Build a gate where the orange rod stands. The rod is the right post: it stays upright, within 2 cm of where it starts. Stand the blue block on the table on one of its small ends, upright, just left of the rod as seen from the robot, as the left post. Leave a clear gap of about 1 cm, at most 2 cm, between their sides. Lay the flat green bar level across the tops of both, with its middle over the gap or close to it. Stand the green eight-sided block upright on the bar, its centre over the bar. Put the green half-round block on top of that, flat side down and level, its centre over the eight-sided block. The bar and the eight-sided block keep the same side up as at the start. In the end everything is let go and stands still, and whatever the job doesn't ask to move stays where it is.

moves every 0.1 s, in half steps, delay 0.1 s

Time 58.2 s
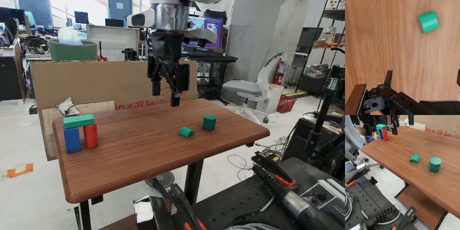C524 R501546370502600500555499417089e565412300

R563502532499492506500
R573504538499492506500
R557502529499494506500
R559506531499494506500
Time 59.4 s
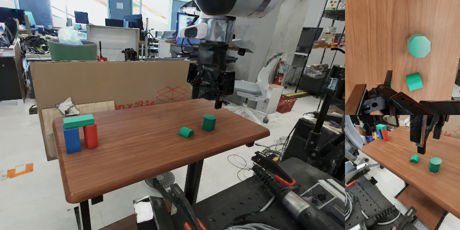C524 R530550382502600500559499419089e572411301

R516522523499496506500
R509524518499496504500
R504526517499496504500
R502528518499496504500
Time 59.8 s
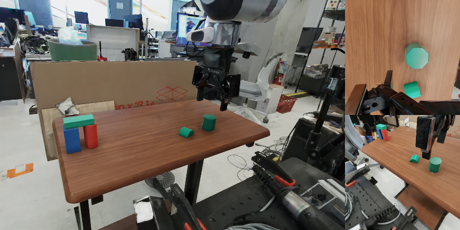C524 R533552383502600500559498419089e573412303

R505528519499496504500
R507528521501494504500
R505528521501494504500
R503522522501494504500
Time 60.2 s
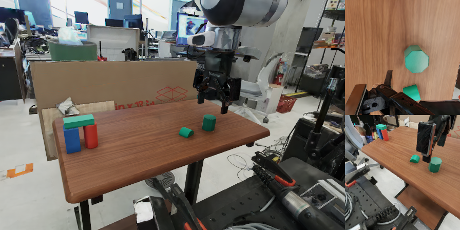C524 R534555384502600499559498419089e573413304

R503518520501494504500
R500514518501496504500
R500512518
R500512518
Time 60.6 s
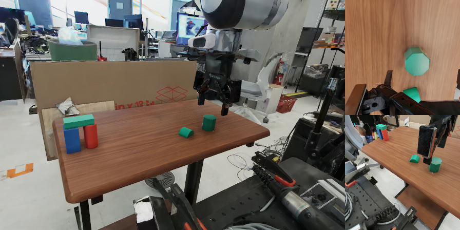C524 R534556384501600499559499419089e573413305

R500512518
R500510516
R497508513
R494504510
